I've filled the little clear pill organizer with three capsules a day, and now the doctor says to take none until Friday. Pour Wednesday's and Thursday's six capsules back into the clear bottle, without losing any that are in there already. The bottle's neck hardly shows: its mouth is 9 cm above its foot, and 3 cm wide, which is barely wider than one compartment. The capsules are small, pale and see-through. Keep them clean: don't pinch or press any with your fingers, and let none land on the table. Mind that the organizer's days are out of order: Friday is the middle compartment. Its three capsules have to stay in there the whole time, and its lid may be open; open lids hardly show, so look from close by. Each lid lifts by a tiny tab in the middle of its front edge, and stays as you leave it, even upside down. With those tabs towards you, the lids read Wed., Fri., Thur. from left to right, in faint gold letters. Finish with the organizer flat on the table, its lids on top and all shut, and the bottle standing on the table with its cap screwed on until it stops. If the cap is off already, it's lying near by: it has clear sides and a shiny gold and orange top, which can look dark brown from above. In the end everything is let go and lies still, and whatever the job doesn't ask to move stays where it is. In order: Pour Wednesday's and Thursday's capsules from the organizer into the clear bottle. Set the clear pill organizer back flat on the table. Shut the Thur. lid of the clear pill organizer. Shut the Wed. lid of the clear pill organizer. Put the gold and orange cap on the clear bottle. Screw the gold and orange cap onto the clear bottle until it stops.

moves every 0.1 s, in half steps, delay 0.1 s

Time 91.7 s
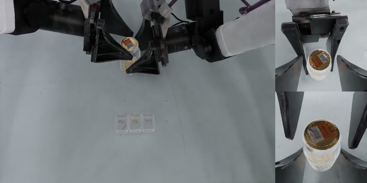C560 R494607332402514487486498599051 L499592333596526501502497400061

R498486524500550498490 L500456526512452499500
R500486526500554498490 L498454528512448499500
R502488524498556498490 L498450524512446497500
R504490520498558500490 L498446526514444495500
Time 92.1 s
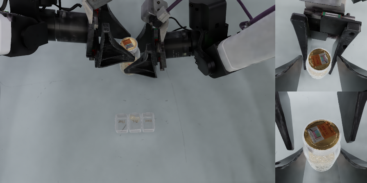C560 R494608333401515502502498600050 L499594333594529517519496402061

R505492516498554500490 L496448520514448495500
R507494513496552500490 L497450518512450495500
R503496506496542500490 L501454512512460495500
R502498500494534500490 L505462506510470495500
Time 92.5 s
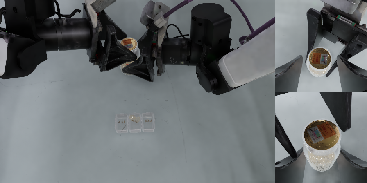C560 R494608333403515520520498598050 L498593333589530535538497407061

R500498498494528500490 L506466502510478495500
R504498500494522498490 L504472502508484495500
R506498502494520498490 L502476502508488495500
R506500502494518498490 L502480500508490495500
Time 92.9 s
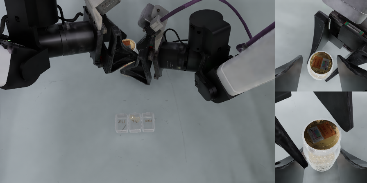C560 R493608333404515525525498597050 L499594333586530542545498411061

R508498503496516498490 L502484500508492495500
R508498503496516498490 L502484500508492497500
R508498505496514500490 L502484498506492497500
R507498509498512500490 L502482500506492497500
